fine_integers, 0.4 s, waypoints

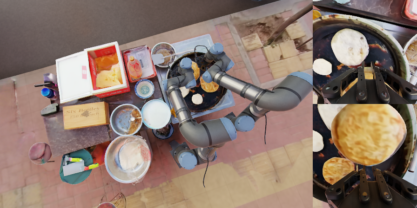R 558 -275 106, 5 4 -100, 97 -23 4, 24. L 571 -80 100, 2 -6 -100, 100 -9 3, 24. Camera 315 306 1250, 14 -7 -99, -52 -85 -1
55797,-27519,10625,24584,19508,1012,2381,57113,-7987,9978,22729,20820,-368,2393

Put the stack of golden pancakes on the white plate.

54321,-16395,10589,22146,22453,825,2376,51110,2908,10093,20004,23408,-393,2396
